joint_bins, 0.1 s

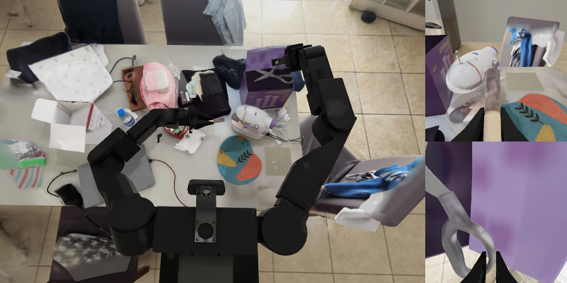R joints -92 31 92 -39 8 56 -13, 692 -327 265, 54 16 -83, 80 21 56, 9. L joints 48 -33 -61 82 54 -49 -5, 424 -4 203, 0 -99 -13, -100 0 0, 15. Camera 2 -17 1172, 32 0 -95, 2 -100 0

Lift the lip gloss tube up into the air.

128 128 128 128 128 128 128 0 128 128 128 128 128 128 128 25
